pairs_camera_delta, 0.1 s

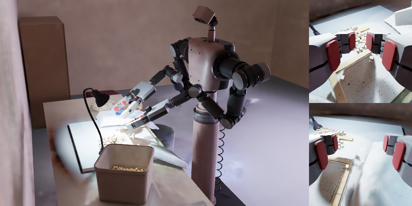R -217 60 2021, -71 65 -26, -53 -26 81, 106. L -139 127 1866, -82 44 36, 24 -30 92, 30. Camera 851, 0 -94 -34

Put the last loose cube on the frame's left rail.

L: position x=-6 y=-14 z=-25 rotation rx=+0.5 ry=-4.3 rz=-0.8 grip=+2
